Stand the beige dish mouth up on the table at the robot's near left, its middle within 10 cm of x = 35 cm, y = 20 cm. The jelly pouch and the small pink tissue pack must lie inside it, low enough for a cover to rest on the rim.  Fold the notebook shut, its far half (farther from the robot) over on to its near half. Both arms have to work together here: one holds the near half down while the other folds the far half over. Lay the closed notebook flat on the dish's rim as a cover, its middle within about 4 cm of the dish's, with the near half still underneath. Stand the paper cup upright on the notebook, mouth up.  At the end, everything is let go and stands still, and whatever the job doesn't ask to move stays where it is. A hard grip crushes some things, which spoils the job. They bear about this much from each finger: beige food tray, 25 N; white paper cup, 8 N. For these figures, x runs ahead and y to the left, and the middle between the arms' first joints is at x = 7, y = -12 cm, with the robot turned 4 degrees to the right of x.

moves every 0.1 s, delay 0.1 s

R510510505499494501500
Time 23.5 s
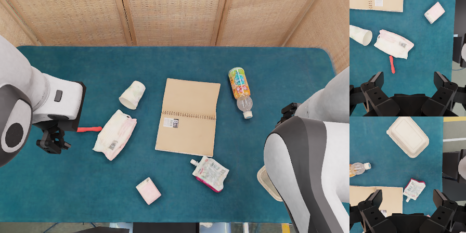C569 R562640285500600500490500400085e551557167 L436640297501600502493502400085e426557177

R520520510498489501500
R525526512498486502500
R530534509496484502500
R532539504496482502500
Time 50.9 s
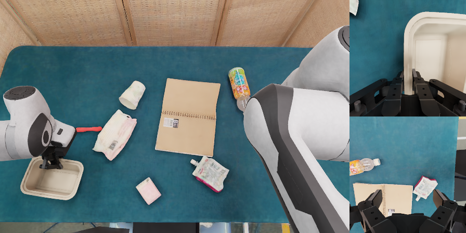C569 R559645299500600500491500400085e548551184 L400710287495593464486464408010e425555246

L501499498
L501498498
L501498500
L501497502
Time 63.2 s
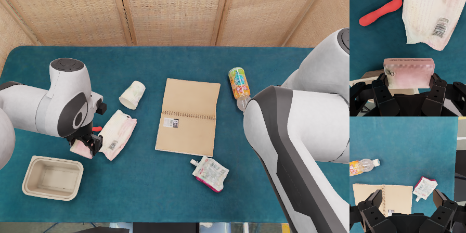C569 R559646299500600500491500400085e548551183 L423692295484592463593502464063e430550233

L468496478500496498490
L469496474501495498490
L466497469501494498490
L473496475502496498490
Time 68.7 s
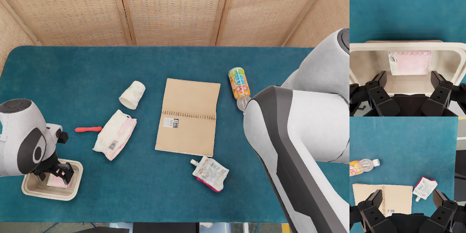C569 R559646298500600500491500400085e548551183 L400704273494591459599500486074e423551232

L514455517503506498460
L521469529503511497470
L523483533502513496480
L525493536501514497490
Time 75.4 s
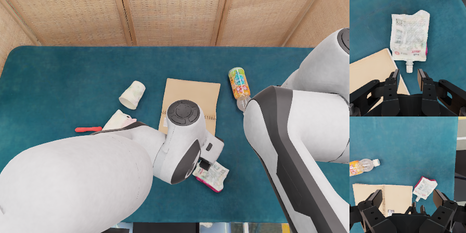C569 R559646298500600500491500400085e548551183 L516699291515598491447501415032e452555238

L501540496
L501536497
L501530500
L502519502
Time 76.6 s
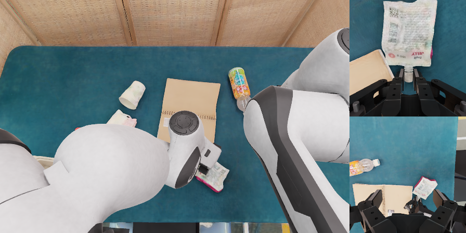C569 R559646298500600500491500400085e548551183 L517712290515599491446501416015e459561246

hold
hold
hold
hold
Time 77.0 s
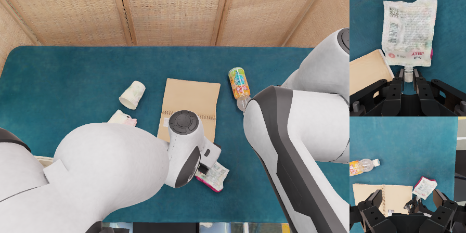C569 R559646298500600500491500400085e548551183 L517712290515598491446501416015e459561246

hold
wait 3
L499495499
L499490499
L499473499
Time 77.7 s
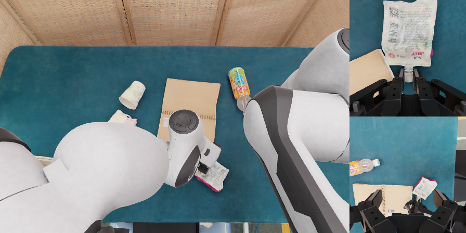C569 R559646298500600500491500400085e548551183 L517712290515598490446500416015e458560246

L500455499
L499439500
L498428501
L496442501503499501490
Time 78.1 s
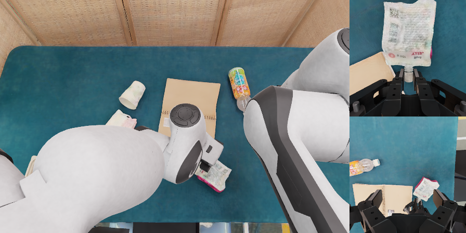C569 R559646298500600500491500400085e548551183 L518704290515598488445498417015e455558242

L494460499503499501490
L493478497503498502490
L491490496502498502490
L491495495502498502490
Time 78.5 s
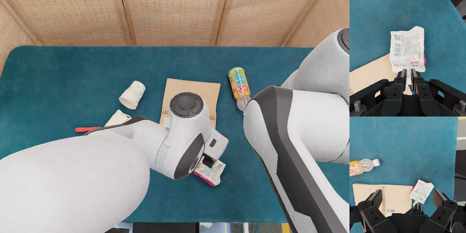C569 R559646298500600500491500400085e548551183 L519693291517598489444500417006e450553235

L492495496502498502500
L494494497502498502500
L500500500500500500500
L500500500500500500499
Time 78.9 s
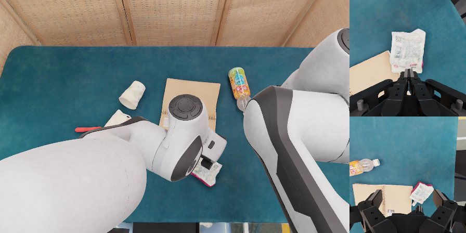C569 R559646298500600500491500400085e548551183 L517693290515598490445499416002e449553234

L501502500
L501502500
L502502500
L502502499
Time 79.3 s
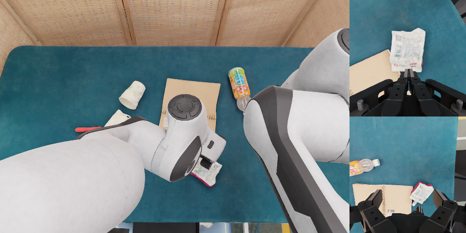C569 R559646298500600500491500400085e548551183 L516693290515598490446500416002e449553234

L502502499
L498506503500501500526
L494511507500501500526
L494511507500501500523
L493514509500502500513
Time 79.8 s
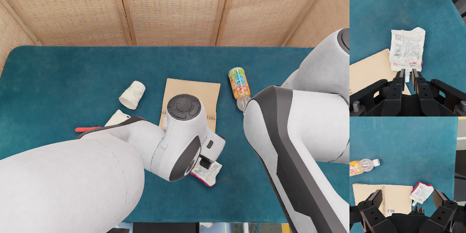C569 R559646298500600500491500400085e548551183 L515693290514598490446499416019e449553234

L493515510500503499500
L493515511501503499500
L496512510501503499500
L497511511501502498500
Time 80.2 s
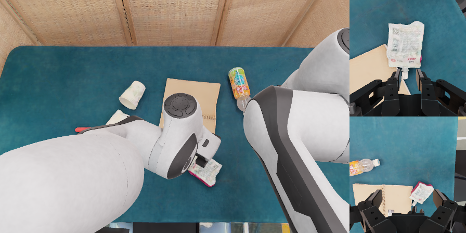C569 R559646298500600500491500400085e548551183 L513695291513598489445498416027e449553235

L498511511502502498500
L497512513502502498500
L497513513502502498500
L497513512502502498500
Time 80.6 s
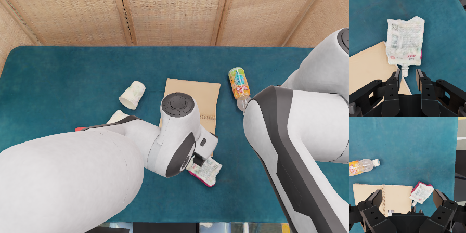C569 R559646298500600500491500400085e548551183 L511697292513598489444498417027e450554237

L498511511
L500509509
L501507508
L502506508
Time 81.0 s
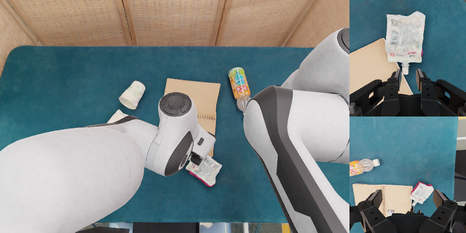C569 R559646298500600500491500400085e548551183 L510698293513599489444498417027e450554238

L502506508
L502505506
L503504503
L504502501
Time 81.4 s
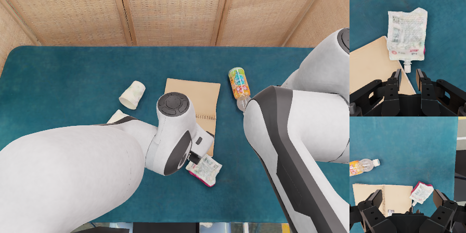C569 R559646298500600500491500400085e548551183 L510700295514599490443500418027e451555239

L504500501
L504499501
L502499501
hold
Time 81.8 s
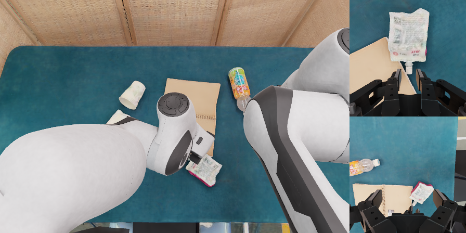C569 R559646298500600500491500400085e548551183 L511700295515598490443500418027e451555240

hold
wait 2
L499510498
L498521498
L498528498
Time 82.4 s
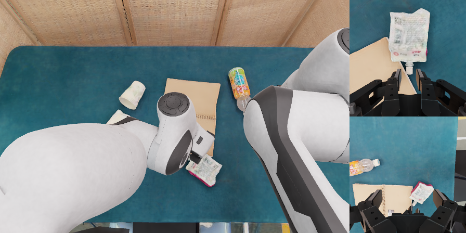C569 R559646298500600500491500400085e548551183 L511701295515598490443500418027e452556241

L498530498
L498527499
L499521500
L499513498500495500500
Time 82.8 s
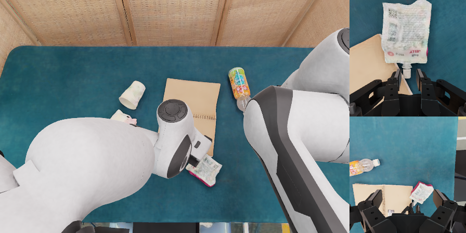C569 R559646298500600500491500400085e548551183 L510709294514598489443499418027e455559245

L498506495500491500500
L497502492500488500500
L495501489501486501500
L494501488501489501500
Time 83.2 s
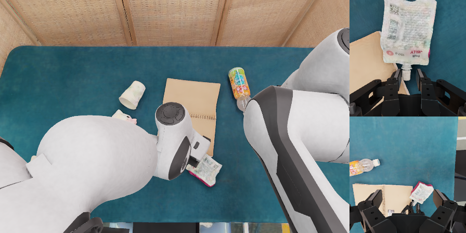C569 R559646298500600500491500400085e548551183 L510711294516598490449500414027e456560247

L492502486500489502500
L490503483499489502500
L490503483499490502500
L489506483499493502500
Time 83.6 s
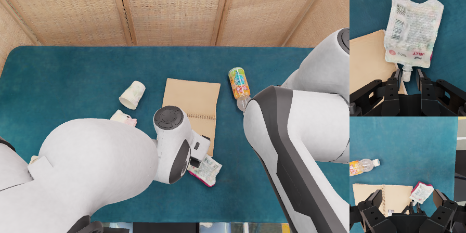C569 R559646298500600500491500400085e548551183 L510711294518598493457501410027e456560247

L489509483499495503500
L489509483498496503500
L489509483498497503500
L489509483498497503500
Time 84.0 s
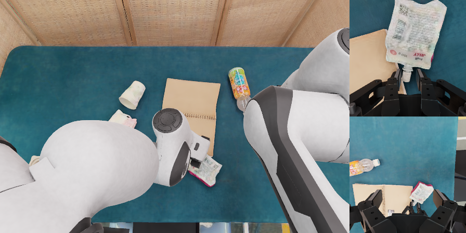C569 R559646298500600500491500400085e548551183 L510711294518598494460502408027e456560246

L489509483498498503500
L489509483497498503500
L489509483497498503500
L489509483497498503500
L489509483497498503500
L489509483497498503500
L490506486497500503500
L491503488497501503500
L492501491497503503500
L493498493497505503500
L492497492497504503500
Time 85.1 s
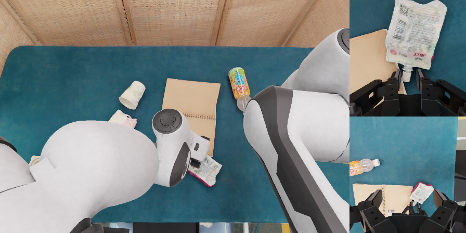C569 R559646298500600500491500400085e548551183 L510711294519598495460503409027e456560246

L492497491497503503500
L491497488498501503500
L489497485498499503500
L489497485498499503500
L488497483498498503500
L487497481498496503500
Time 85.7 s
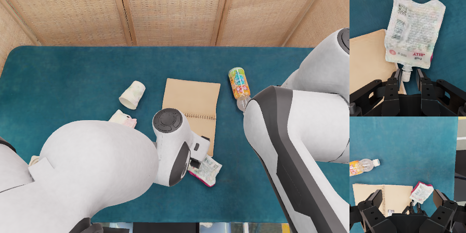C569 R559646298500600500491500400085e548551183 L510711294518598494459502409027e456560246

L488497481498496503500
L489497483498497502500
L491497485498497502500
L494495488499497501500
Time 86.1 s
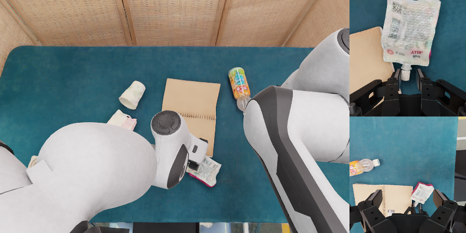C569 R559646298500600500491500400085e548551183 L508712291517598493460501408027e456559246

L497493491
L497493492
L498493493
L498494495
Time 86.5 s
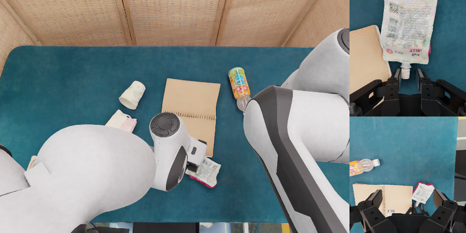C569 R559646298500600500491500400085e548551183 L507712290517598493461500408027e455559245

L499496497
L500498498
hold
hold
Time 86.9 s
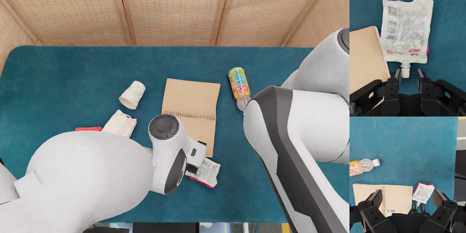C569 R559646298500600500491500400085e548551183 L507710289517598494462500407027e454557243

hold
L500502501
L500502501
L500502501
L500502501
L500501502
L501501502
L501501502
L502501502
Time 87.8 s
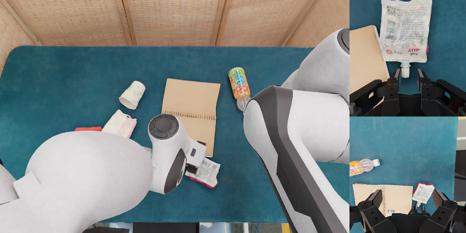C569 R559646298500600500491500400085e548551183 L507710288516598493463500407027e454557243

L502501502
L502501501
L501502501
L500502501
L500502501
hold
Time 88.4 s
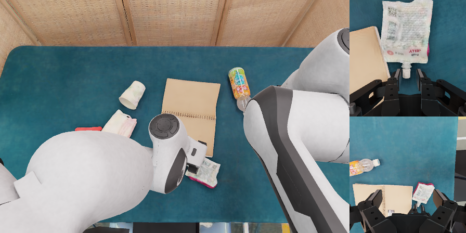C569 R559646298500600500491500400085e548551183 L507710289517598493463500407027e455557243

hold
hold
hold
hold
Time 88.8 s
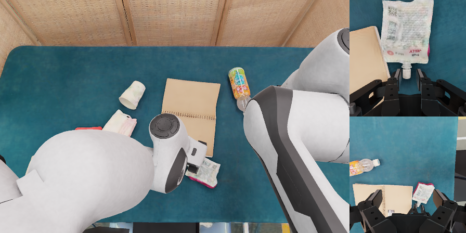C569 R559646298500600500491500400085e548551183 L507711289516598493463500407027e455558243

hold
L500502501
L501505501500502500500
L501505501
L502507502
L503508503
L503507503
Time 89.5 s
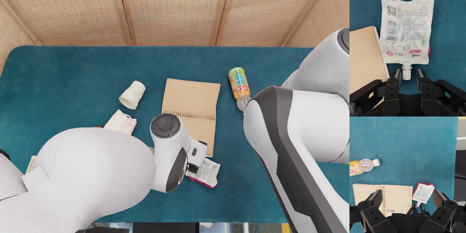C569 R559646298500600500491500400085e548551183 L507712289516598492462499408027e456559245

L502505503
L501503502
L500502502
L500501502
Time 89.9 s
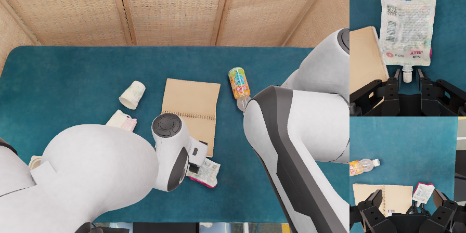C569 R559646298500600500491500400085e548551183 L508713289516598491462498408027e456559246

L500501502
L500501502
hold
hold
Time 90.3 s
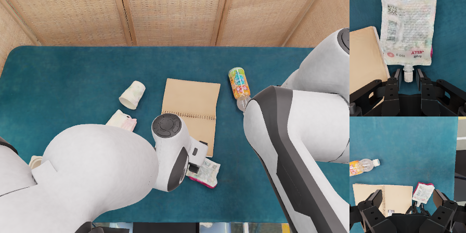C569 R559646298500600500491500400085e548551183 L508713289516598492461499408027e456559246

hold
hold
L500500500500500500473
L500500500501500501473
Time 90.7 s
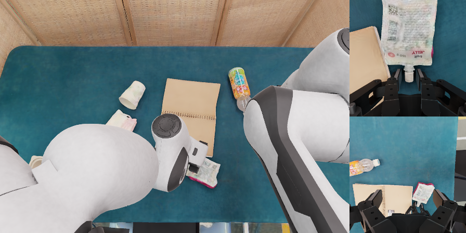C569 R559646298500600500491500400085e548551183 L508713290516598493461500408025e457560246

L500501499500500501476
L499501498500500501485
L499501498500499501485
L499501498500499501485
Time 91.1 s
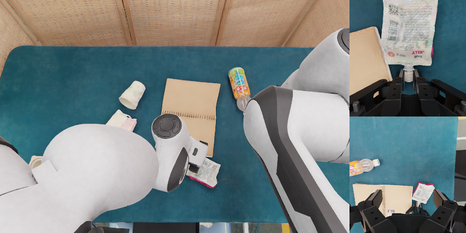C569 R559646298500600500491500400085e548551183 L508713290516598493460500408015e456559246

L499498498
L499495498
L499487498
L499478498
L499464498
L499451497
L498441495
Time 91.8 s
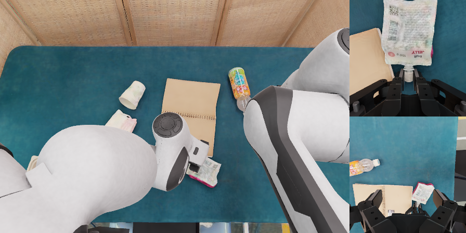C569 R559646298500600500491500400085e548551183 L509709291516599494459501409015e454558243

L497436493
L495450491
L493465489498497501490
L492480488498498501490
